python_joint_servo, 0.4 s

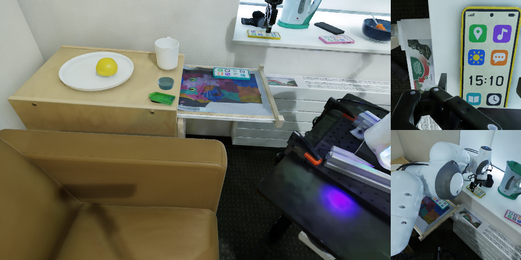R joints -20 59 -18 -69 18 124 99, 633 -384 72, -4 3 -100, 64 -77 -5, 89. Camera 99 624 490, 47 -51 -72, -69 -72 6
arm.servo_j([-0.343, 1.034, -0.306, -1.200, 0.315, 2.161, 1.726])
arm.gripper.move(0.089)

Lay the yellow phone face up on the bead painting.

arm.servo_j([-0.351, 1.075, -0.295, -1.184, 0.326, 2.211, 1.721])
